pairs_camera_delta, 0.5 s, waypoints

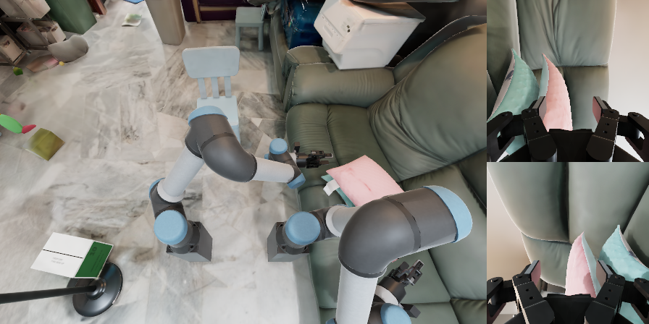R 624 381 796, 79 -53 30, 0 49 87, 68. L 406 -13 1036, 100 -3 -6, -6 -49 -87, 58. Camera 1494, 0 -49 -87

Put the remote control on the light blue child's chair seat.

R: position x=+0 y=+0 z=-1 rotation rx=-0.1 ry=+0.0 rz=+0.0 grip=-1 | L: position x=-105 y=-157 z=-39 rotation rx=+0.5 ry=-7.1 rz=-13.8 grip=+1
